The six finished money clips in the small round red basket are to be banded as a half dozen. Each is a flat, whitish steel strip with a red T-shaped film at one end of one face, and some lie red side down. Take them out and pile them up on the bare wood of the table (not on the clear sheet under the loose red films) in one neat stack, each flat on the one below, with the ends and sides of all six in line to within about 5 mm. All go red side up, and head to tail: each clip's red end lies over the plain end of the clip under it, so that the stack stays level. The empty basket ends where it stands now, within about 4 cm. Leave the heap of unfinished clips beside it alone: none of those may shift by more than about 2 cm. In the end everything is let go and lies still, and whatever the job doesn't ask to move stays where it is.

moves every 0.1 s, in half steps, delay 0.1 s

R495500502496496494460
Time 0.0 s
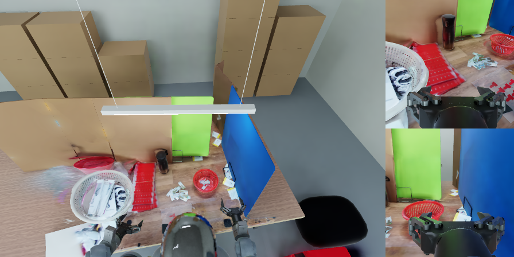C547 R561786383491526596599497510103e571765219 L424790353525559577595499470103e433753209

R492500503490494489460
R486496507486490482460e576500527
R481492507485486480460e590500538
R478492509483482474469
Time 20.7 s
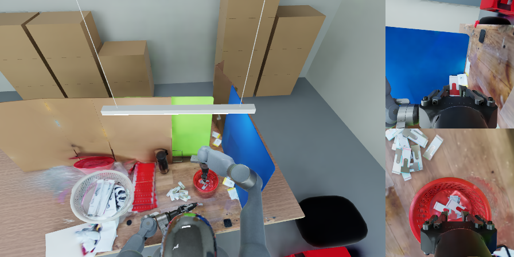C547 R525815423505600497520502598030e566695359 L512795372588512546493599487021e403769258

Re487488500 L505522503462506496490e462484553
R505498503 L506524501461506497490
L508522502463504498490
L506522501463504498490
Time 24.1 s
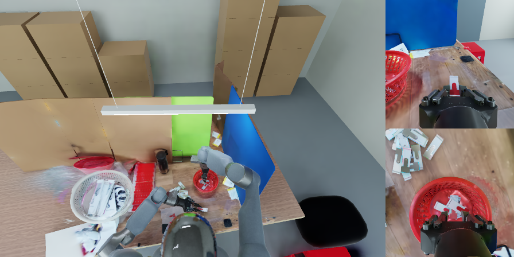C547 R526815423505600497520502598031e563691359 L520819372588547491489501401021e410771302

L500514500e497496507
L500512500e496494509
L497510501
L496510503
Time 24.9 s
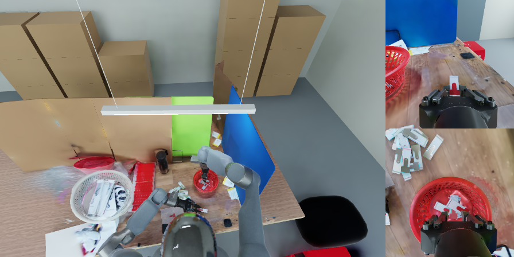C547 R526815423505600497520502598031e563691359 L520823372588547491489501401021e411771302

L500514500
L500510500499500502506
L498508499
L500500500500500500500
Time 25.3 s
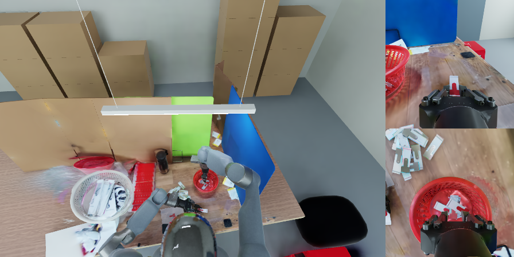C547 R526815423505600497520502598031e563691359 L521824372588547491489501401021e411771303

hold
hold
hold
L500502500500500500514
L500502500500500500512
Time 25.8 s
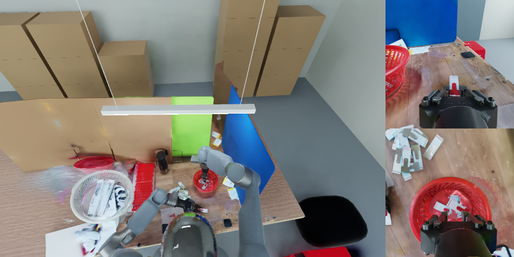C547 R526815423505600497520502598031e563691359 L521824372588547491489501401024e411771303

L500500500500500500509
hold
hold
hold
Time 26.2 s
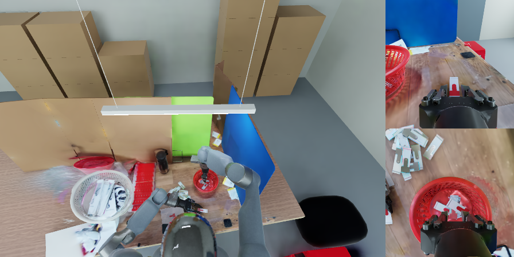C547 R526815423505600497520502598031e562691359 L521824372588547491489501401032e411771303

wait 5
R499498502497490501500
R499494502496480503500
R504492506496472505500
R506492505496466505500
R506492510496466505500
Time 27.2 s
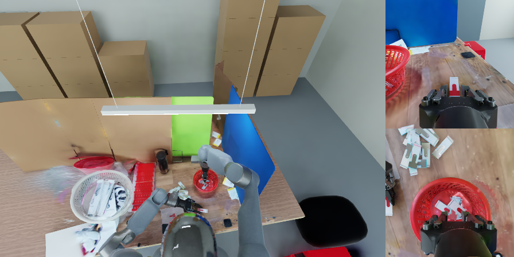C547 R525814423502600494500506600031e562692360 L521824372588547491489501401032e411771303

R506494510496466505500e511520501
R507498512497466505500e515528501
R502502505496468509500
R503504508496466509500
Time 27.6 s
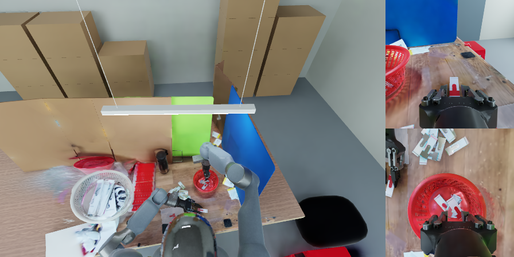C547 R525813425500600493477507597031e562694360 L521824372588547491489501401032e411771303

R506504510495466506500
R507508508497466505500
R506508510497466507500e500534500
R506510505497466507500e503538499
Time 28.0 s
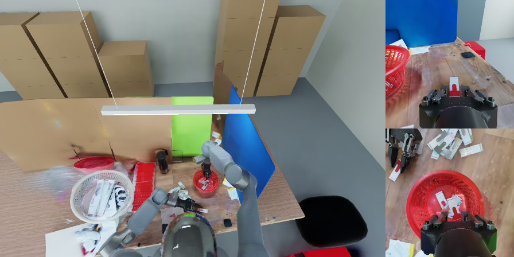C547 R526814426497599489448508585031e561699360 L521824372588547491489501401032e411771303

R502512505498470510500
R502510501498472508500
R504510502497476505500
R502508501499486502500
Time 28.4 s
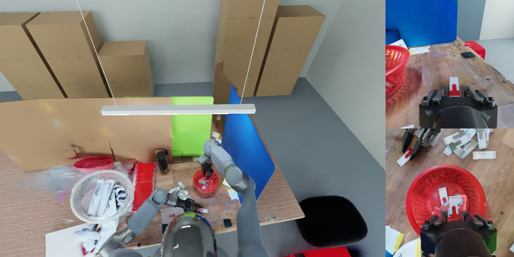C547 R525815427494599486431506572031e560704360 L521824372588547491489501401032e411771303

R504504502
R504502500
R504500500
R504500500
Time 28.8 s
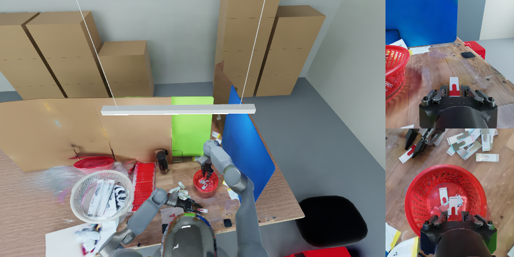C547 R525816427494599486430505571031e559705360 L521824372588547491489501401032e411771303

R504500500
hold
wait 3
R495502496
R490504493499500502500
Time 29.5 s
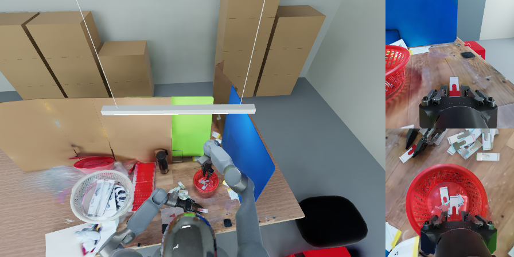C547 R526816427494599486430506571031e560705360 L521824372588547491489501401032e411771303

R491504491
R491506491
R487506490
R488504492
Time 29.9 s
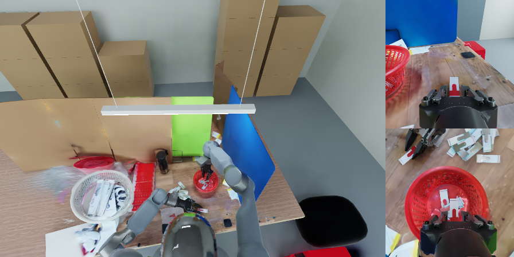C547 R524817425494599486430505571031e560704360 L521824372588547491489501401032e411771303

R490504493499500502500e509510500
R491506491e510512498
R488508488
R492512489
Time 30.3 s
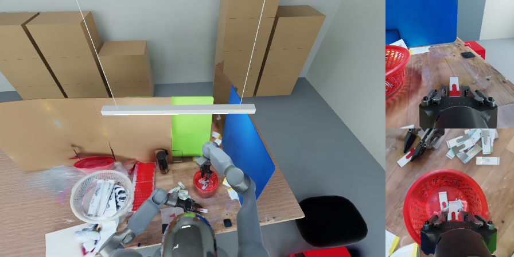C547 R523818424493599486430505571031e561705359 L521824372588547491489501401032e411771303

R494514493
R496512494
R498510495
R498512495
